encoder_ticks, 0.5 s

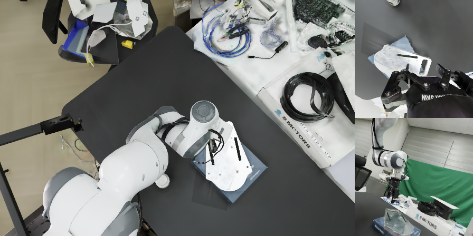R joints 26 29 -16 -116 5 150 31, 622 95 143, 11 -7 -99, 40 92 -2, 88. Camera 352 -33 1354, 18 21 -96, 76 -65 0
2342,2382,1865,731,2101,3752,2402,88

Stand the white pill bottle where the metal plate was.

2348,2234,1877,516,2088,3800,2325,88
